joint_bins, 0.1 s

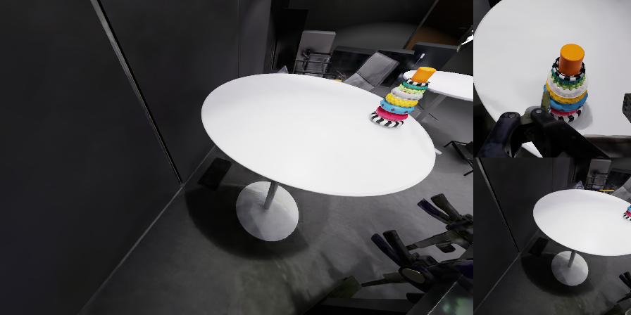R joints -49 46 -7 -68 49 78 46, 530 -382 235, 28 77 -57, 95 -32 3, 77. Camera 351 492 328, 62 -30 -73, -43 -90 1

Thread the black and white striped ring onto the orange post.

128 128 128 127 128 128 127 221
